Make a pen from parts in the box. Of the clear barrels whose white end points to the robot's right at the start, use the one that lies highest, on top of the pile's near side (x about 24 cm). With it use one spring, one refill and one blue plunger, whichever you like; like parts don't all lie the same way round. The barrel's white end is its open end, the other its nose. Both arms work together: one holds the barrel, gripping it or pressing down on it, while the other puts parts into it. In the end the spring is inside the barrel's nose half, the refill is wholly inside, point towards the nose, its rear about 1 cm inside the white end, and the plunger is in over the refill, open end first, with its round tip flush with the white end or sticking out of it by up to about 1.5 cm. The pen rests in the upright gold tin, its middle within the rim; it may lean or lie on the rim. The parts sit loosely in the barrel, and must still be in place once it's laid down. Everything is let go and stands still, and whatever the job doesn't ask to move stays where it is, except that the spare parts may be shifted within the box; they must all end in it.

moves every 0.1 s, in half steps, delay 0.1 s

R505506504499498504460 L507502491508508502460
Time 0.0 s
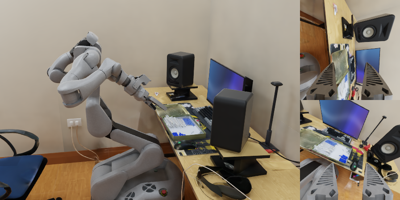C520 R515653634572568515546471416119e410615563 L497666765591540511540408503119e335622728

R513512506498498506460 L515506481515516506460
R517512507496498505460 L519506476519520507460e500522583
R517512507496496507460e535452487 L521504477519520505460e502520592
R517514507496496507460e535450487 L521506477519520505460
R512522509497496510465 L520508479519520505472
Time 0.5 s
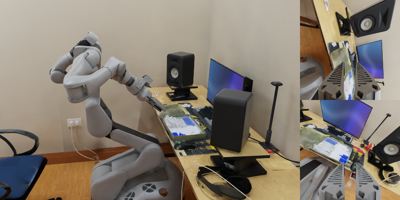C520 R519655635568572515549471418035e417609561 L500668760590543504543411487035e335626740

R514518510498496508482 L520506479519520505488
R516514509498496508494 L520506479521520506495
R514516510498496508500 L520506479519520505500
R514514510498496508500 L520506479519520505500
R516514511498496508500 L521504475519520507500
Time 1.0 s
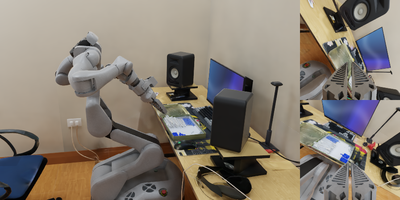C520 R522659637563576516553473420006e426603560 L504670755587548496544417465014e341632753

R516514509496496507500 L521504475517520507500
R516514511496496507500 L521502477517520505500
R516514511498496508500 L521504477519522505500
R516512511498496508500 L520504479519520505500
R516512509498496508500 L522502479519520505500
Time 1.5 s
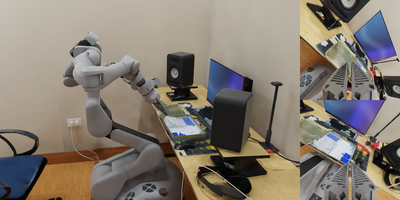C520 R525664639557581516558475423006e435599562 L508672749583555490542427446014e351638767

R525502509497496503500 L521504475517522505500e557504574
R541482509496496499500 L521504477517522505500e556496576
R549474509497496497500 L518506478517522505500
R553474510496496499500e569504513 L519504476519522505500
R554474509496496499500e566508516 L518506478517520505500
